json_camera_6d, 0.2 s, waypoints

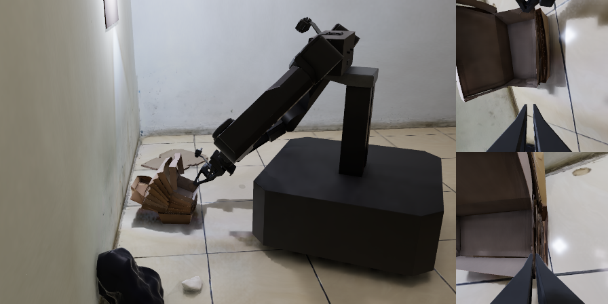R -133 128 1984, -76 65 6, 0 -10 100, 4. L -68 92 1792, -62 64 46, 75 66 9, 7. Camera 903, 0 -94 -34
{"right": {"position": [-0.133, 0.128, 1.984], "rotation": [-0.649, -0.757, -0.075, -0.001, -0.097, 0.995], "gripper": 0.004}, "left": {"position": [-0.068, 0.092, 1.792], "rotation": [0.244, -0.403, 0.882, 0.748, 0.657, 0.093], "gripper": 0.007}}

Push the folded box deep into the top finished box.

{"right": {"position": [-0.129, 0.130, 1.972], "rotation": [-0.651, -0.755, -0.076, -0.006, -0.095, 0.995], "gripper": 0.001}, "left": {"position": [-0.069, 0.091, 1.792], "rotation": [0.245, -0.403, 0.882, 0.749, 0.656, 0.092], "gripper": 0.009}}
